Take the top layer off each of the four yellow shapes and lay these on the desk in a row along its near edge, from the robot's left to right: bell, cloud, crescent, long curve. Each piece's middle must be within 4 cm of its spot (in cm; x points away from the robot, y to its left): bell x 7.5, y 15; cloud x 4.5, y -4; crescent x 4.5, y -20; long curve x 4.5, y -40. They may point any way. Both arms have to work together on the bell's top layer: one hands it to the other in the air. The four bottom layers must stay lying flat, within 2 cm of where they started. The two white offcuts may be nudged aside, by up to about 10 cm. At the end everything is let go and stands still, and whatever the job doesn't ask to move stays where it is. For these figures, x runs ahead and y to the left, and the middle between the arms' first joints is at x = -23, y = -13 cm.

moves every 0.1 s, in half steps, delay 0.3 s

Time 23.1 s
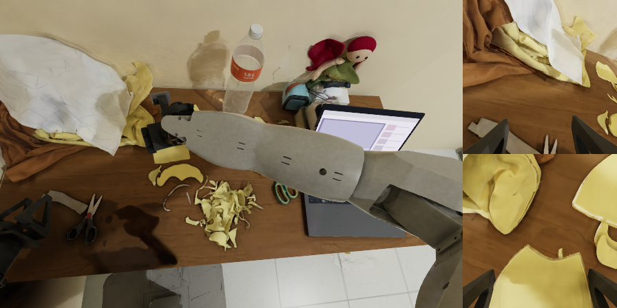C568 R472650317472592527589514544084e586577264 L412642273511538592591458506052e430623117

R456486436502486512500 L525496479501504478490e495486477
R452488435502486512500 L527498477501504478494e489484476
R451488441505486511500 L529498476501506478500
R449486441503486510500 L527498477501506478500
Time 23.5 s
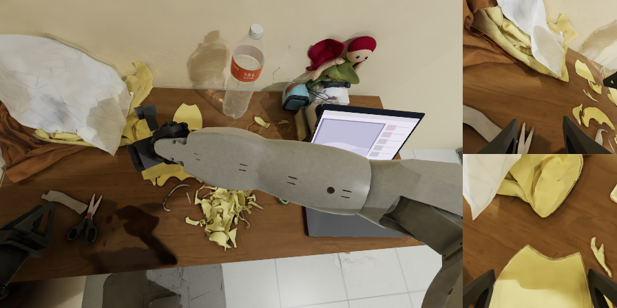C568 R465646305462589526582520553084e588578262 L418641270521534592583444502037e430620113

R441486442503488510500 L527498479501506478500
R437486445504488513500 L527498479501506476500e494486481
R437488445502488512500e474536497 L525500477501504476500e489486478
R463496463501492506500e483528494 L514502484500504488500
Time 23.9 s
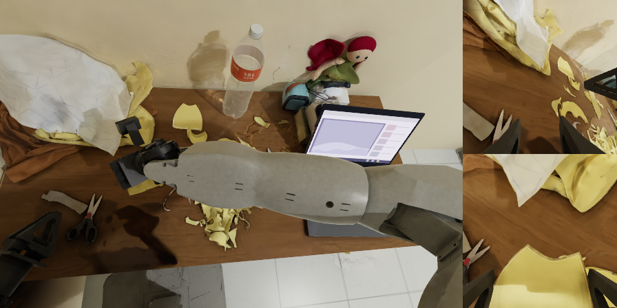C568 R456643296454585526577524560084e587580261 L423640266530529591573432498035e430617110

R468500466501494504500 L516504484499504490500
R466498467501494506500 L520502486500504486500
R466492469501494506500 L520500486500504484500
R467494472501496506500 L516504486500502486500e487492488
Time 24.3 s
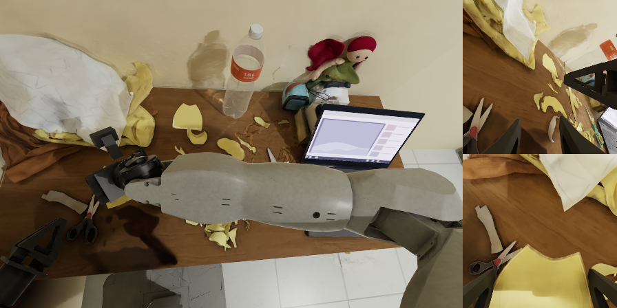C568 R447641288448582524572527564083e583585262 L427639262535525590565424496035e429615107

R473494476501496504500 L514504488500502488500e483492488
R484498484 L509504491499502494500
R487500488502498502500 L505502493499502494500
R487500488 L509500491501502492500
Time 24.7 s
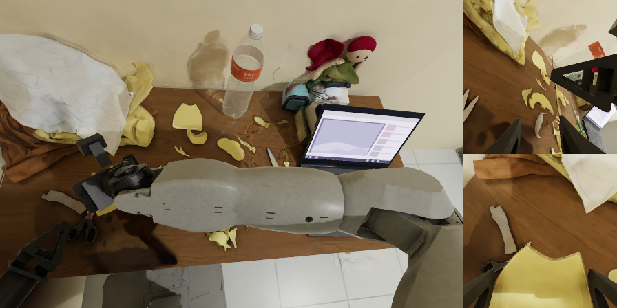C568 R442640284444579524569529566083e580586262 L431639260539520590556417494035e429614105

R486500484502498502500 L511502489499502490500
R484498482 L511504489499502490500
R486498482500496502500 L513502490499502490500e489494492
R488500486 L511502491499502492500e485494492
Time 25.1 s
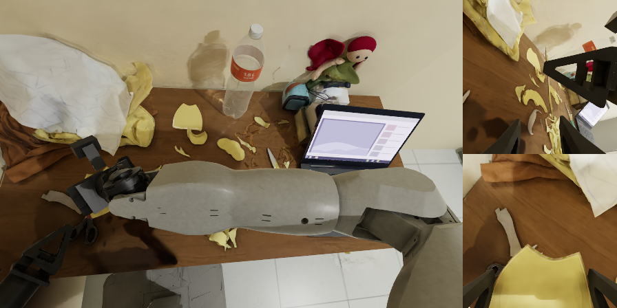C568 R440639283443578525569529567083e579587262 L432638259541518589552415493035e428613104

R491500489 L509502493
R495502491 L501504496
R497502494
R499502494
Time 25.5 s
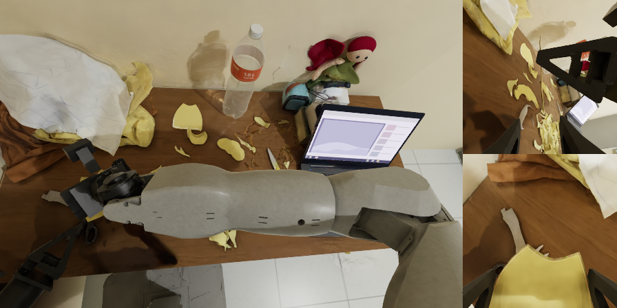C568 R438638282442578525568529568083e578588263 L435638258544516589547412492035e427612103

R499502494
R499502494
R499502496
hold
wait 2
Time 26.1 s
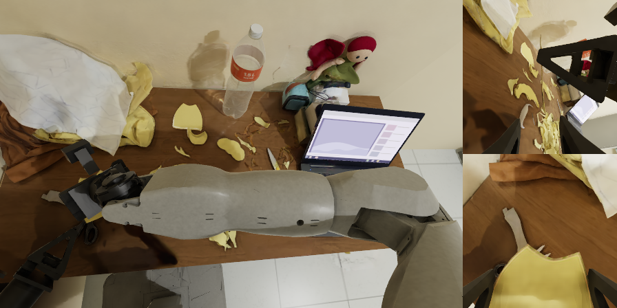C568 R438639281442578524567529568083e577588263 L435639257544516589547412493035e427613103

L506502517500500498495
L514504532500500500495
L510502528500500500491
L510494528504500499494
L511500526
L513504526e491518521
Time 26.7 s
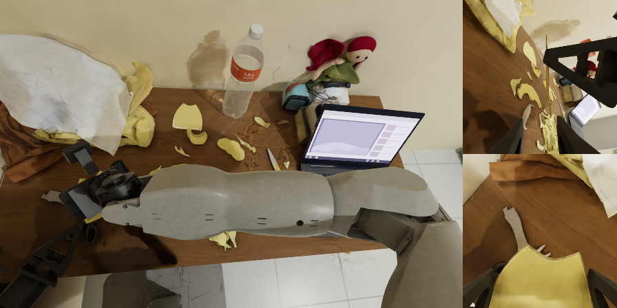C568 R438639281442578524567529568083e577588263 L436639261543516589547412493025e427615106

L511498524e487514519
L508496519
L504500515
L506502517
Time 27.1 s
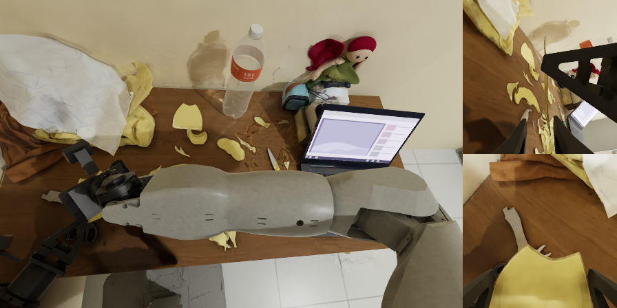C568 R438639281442578524567529568083e577588263 L439640264544515589546411492024e427617109

L508500517
L508500517
L505498511500500500495e493506509
L503498504500500500495e491504505
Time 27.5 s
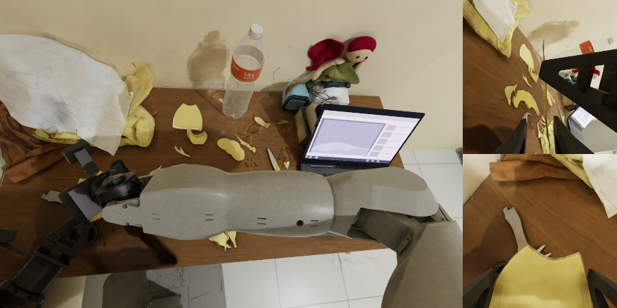C568 R438639281442578524567529568083e577588263 L439641267544516589546412492024e426619111

L502498502500500500490
L500498502500500502490
L500498502500500500492
L500496502500500500495
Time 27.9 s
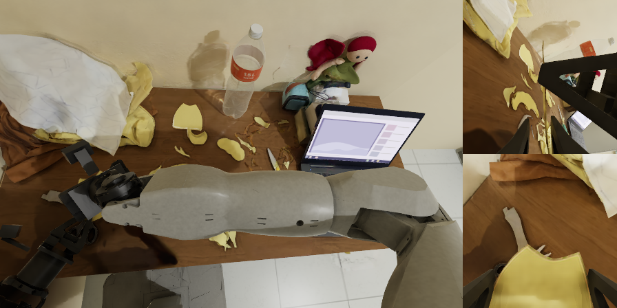C568 R438639281442578524567529568083e577588263 L440641268544516589547412493013e426620112

L500498502500500500495
hold
hold
hold
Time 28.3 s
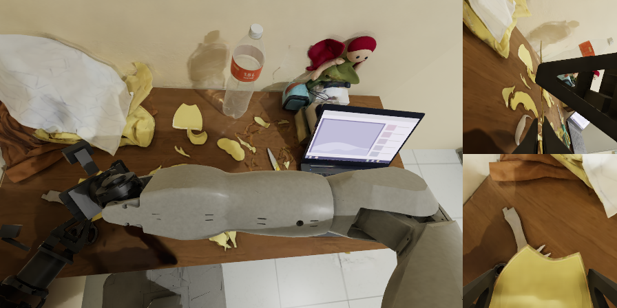C568 R438639281442578524567529568083e577588263 L440640268544515589546411493002e426620112

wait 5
R500500498502500500514
R500500498500500500507
R500500498500500502505
hold
hold
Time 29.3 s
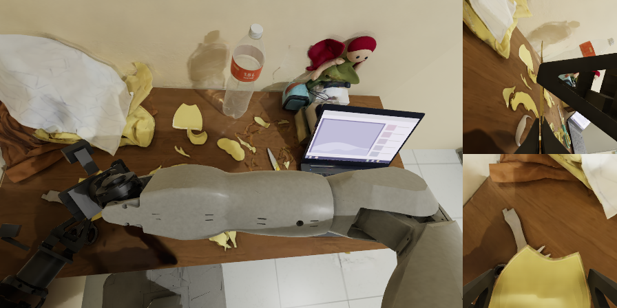C568 R438639281442577525567529568088e577588263 L440641268544516589546412493001e426620112

hold
R505476507
R510454513
R526456518500500498495 L489498476
R541466528504500497495 L477494457
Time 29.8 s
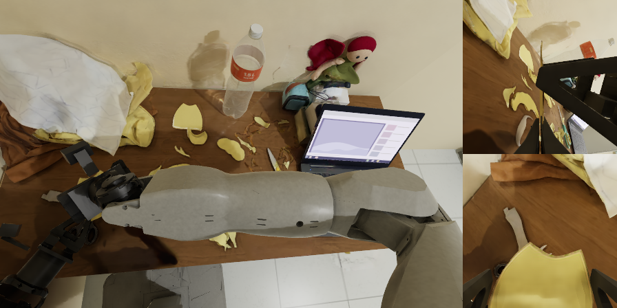C568 R438638281442577525567529568089e578587263 L440640268544516589546412493001e425619112

R560488532505502495490 L461502440492496497500
R574498534505502495490 L455506440485490492500
R557500528504502497490 L467504459489492492500
R556506532505502495490 L470508466487490490500
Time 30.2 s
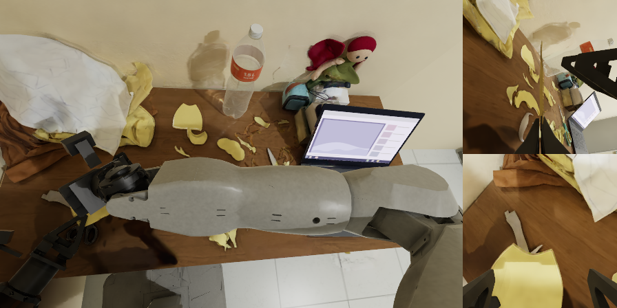C568 R444632284442578525567528569081e583583262 L435641263542517589546411495001e425616108

R561510530505502495490 L462512467483488488500
R557510528505502495491 L457508472485486490500
R566516535505504493495e543488467 L462512469483488490500
R566518535505502495500e541490465 L460516470481486487500
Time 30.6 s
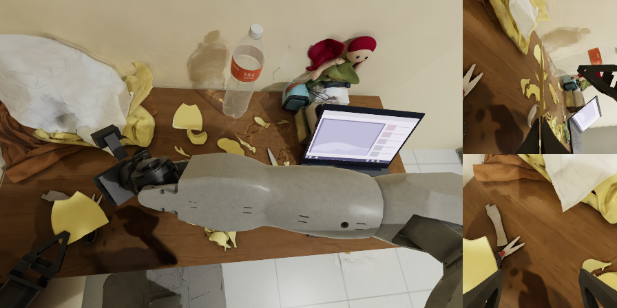C568 R454633288444578526568525569064e592579258 L426643255536524590540409508001e427611101

R559520528 L459510476485486490500e506484485
R565528527503502494500 L461514477483486490500e498486486
R571528531503502492500 L457518474481488487500
R563522530503504492500 L457514476485488490500
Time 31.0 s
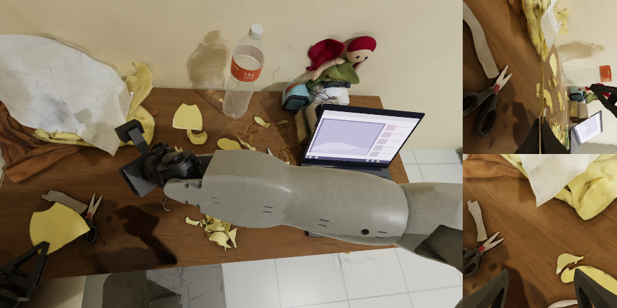C568 R465635294446579530569521569059e599576253 L417646250529532590532408523001e432608099

R564522533505504493500 L463518477485488490500
R564522533505502495500 L463526477481486487500e497494494
R561520530503502494500 L462522479485486490500e487494492
R566520533505504495500e527494467 L468530482489490492500
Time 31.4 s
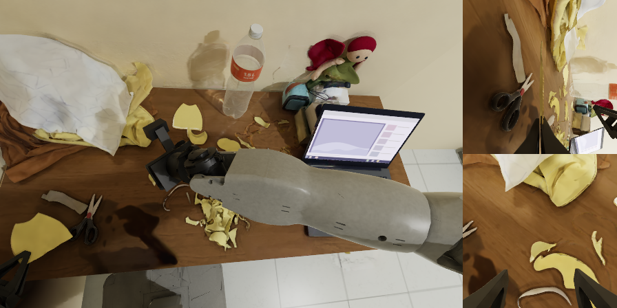C568 R476639299450580532570516569059e605573248 L409650245524541588523410536001e432606097

R568522533505502495500e527494465 L470542482487492492500
R561526524503504494500 L476542485487492494500
R568532523501504492500 L489530494494496497500
R567524529503502494500 L499522504e490504503
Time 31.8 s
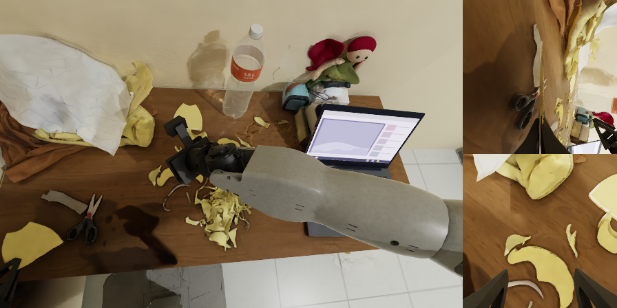C568 R487642305451580535571512570059e609571243 L401656241520549585514413547001e431606097

R561520530505502495500 L501518504e488504500
R566520533505504495500 L502518498500500500511
R567522531505502495500 L498512498502500500511
R561518530505502495500 L500510498502500500509
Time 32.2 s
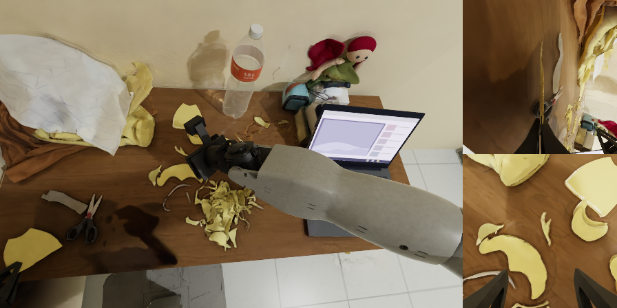C568 R498648309455582537572508569059e613569239 L400662240520551584511414550001e431607097

R565520531505504495500 L499516496500500500506
R564522533505502495500 L499520494500500500505
R559522530505502495500e511502481 L499520492
R563526530503504494500e509504481 L499518490
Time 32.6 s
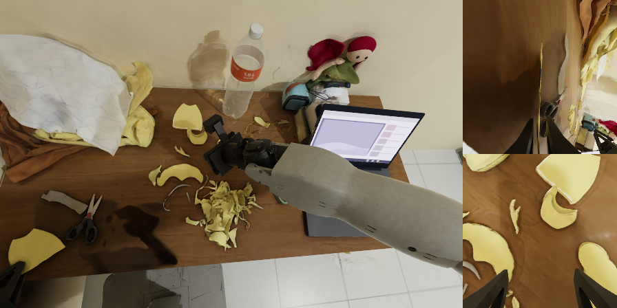C568 R510652314458582539572504569059e616567236 L400665239519550584511413549015e430607097

R564538522 L500516488
R556540515501502496500 L499516490
R552542519 L498514482
R542548520 L497510475
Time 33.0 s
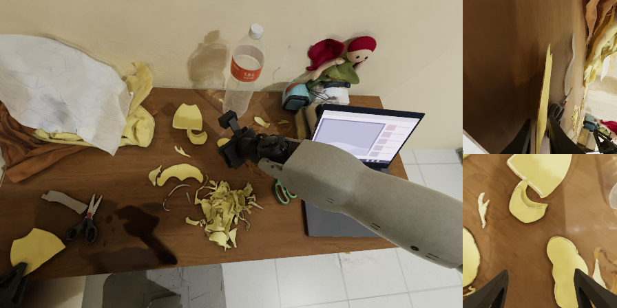C568 R519656319460582541573502569059e617567233 L399667238519550585511413548016e430606097

R530548514 L493506463
R516544504 L490506456
R500522500 L498498457
R498506502 L507492461
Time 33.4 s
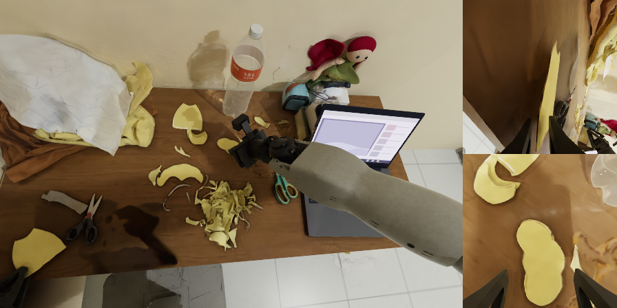C568 R529664323462582543574499567059e617567232 L399669234519549585511413548016e430604095

R501500504 L514476474498500500509
R503500504 L516464488500500500509e524480487
R504500503 L513462496502500500505e539490497
R506500503 L508478499
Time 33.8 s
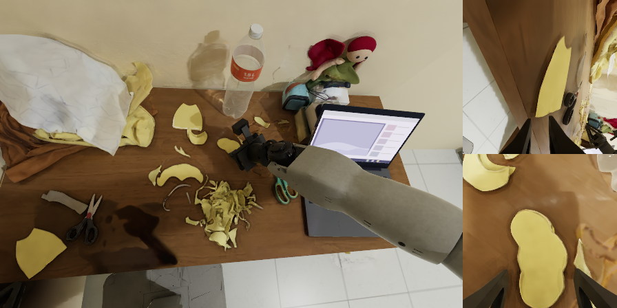C568 R528668322462582542574500568059e616569233 L398668226519551584511414550019e431599091

R504500503 L508484503500500500516
L507484505500500500516
L509478505502500500509
L509480505
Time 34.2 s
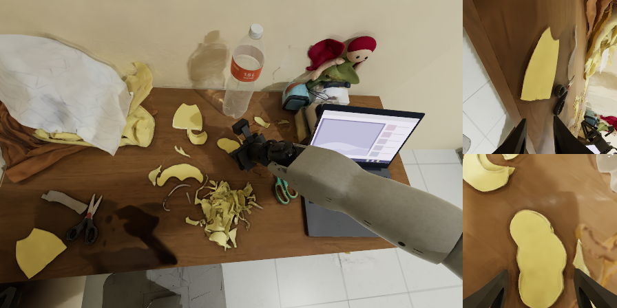C568 R528668322462582542574500568059e616569233 L400663226519551584511414550034e437597090

L507484505
L505482505
L505484505
L504490503
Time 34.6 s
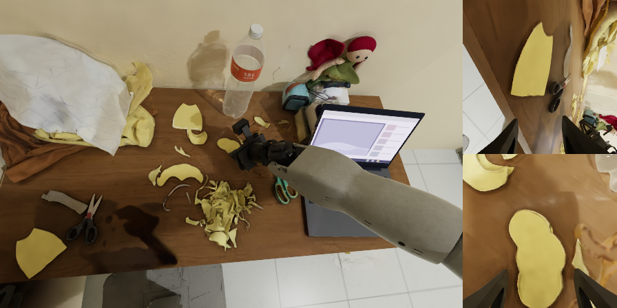C568 R528668322462582542574500568059e616569233 L401660227519551584511414549039e440597090

L504494503
L502496502
L502496502
L502496500
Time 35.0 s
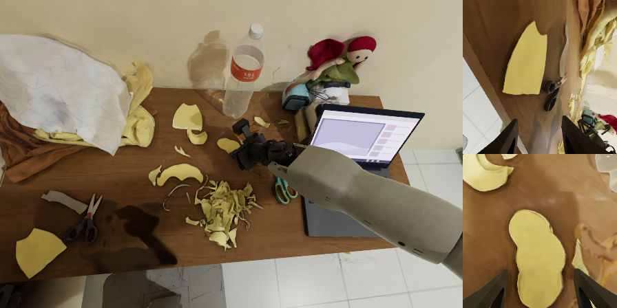C568 R528668322462582542574500568059e616569233 L402659227518551584511414549039e441597091

L502496500
hold
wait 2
R500508500
R500514502
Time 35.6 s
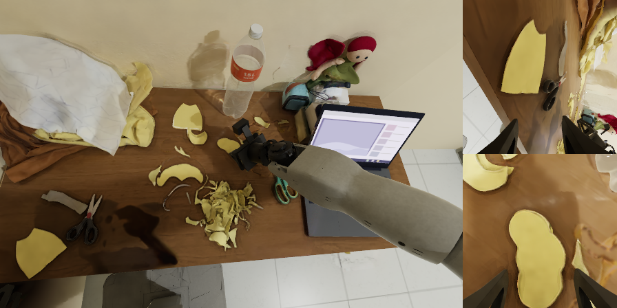C568 R528668322462582542574500568059e616569233 L402659227519550584511414549039e441597091

R500518500
R497514496
R495514495500498502500
R499516496
R500520498
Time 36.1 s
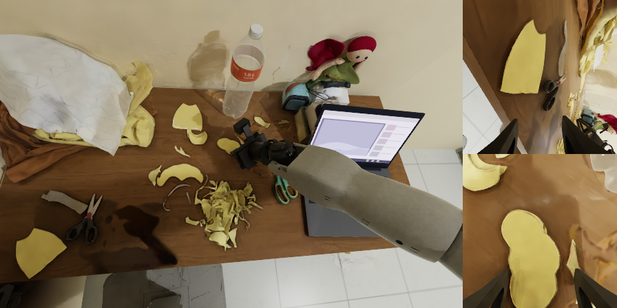C568 R529669323462582543574499567059e616570233 L402659227519550584511414549039e441597091

R499516496
R497510496
R497504496
R499504496
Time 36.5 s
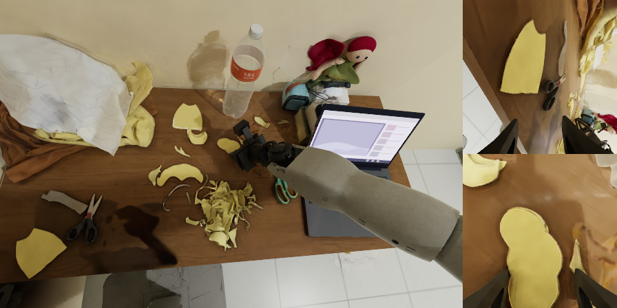C568 R529672323461582543574500568059e615571233 L402659227519550584511414549039e441597091

R498502498
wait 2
R498500498500500500495
R498500500500500500495
R500502500500500498490
R500502498500500500490
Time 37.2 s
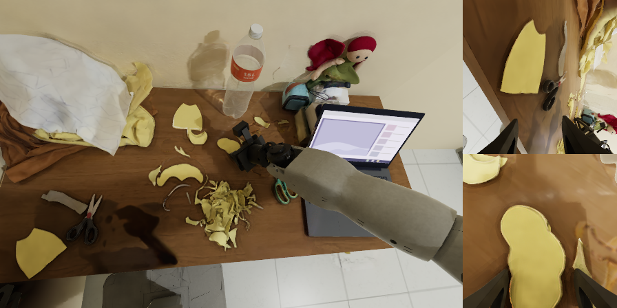C568 R529672323461582543573500568057e615571234 L402659227519550584511414549039e441597091

R500500500500500500490
R502500500500500498490
R502500500500500498490
R502500500500500500495
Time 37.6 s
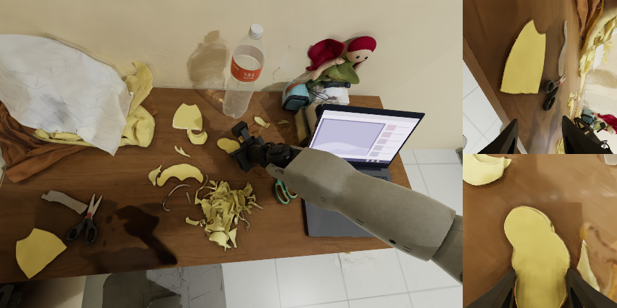C568 R528672323460581542573500568045e615571234 L402659227519550584511414549039e441597091

R502500500500500500495
R500494500500500500495
R496488497500500500505
R491484495
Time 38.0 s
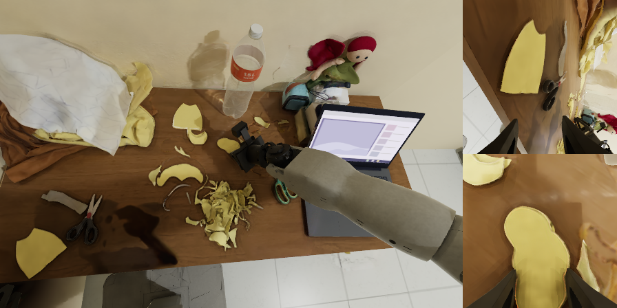C568 R528672323460581542573500568045e615571234 L402659227519550584511414549039e441597091

R481480489
R483466490
R487450492
R483444490
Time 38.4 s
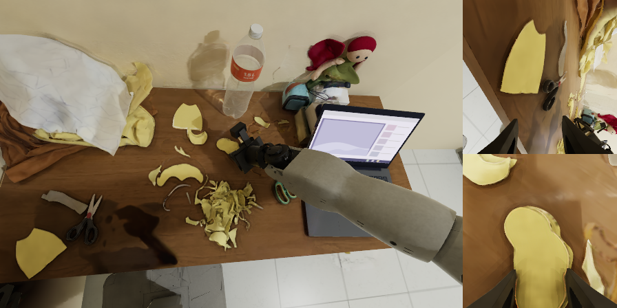C568 R526671321461582542573499569045e616570233 L402659227519550584511414549039e441597091

R478444487
R480468485
R489486492
R500496500
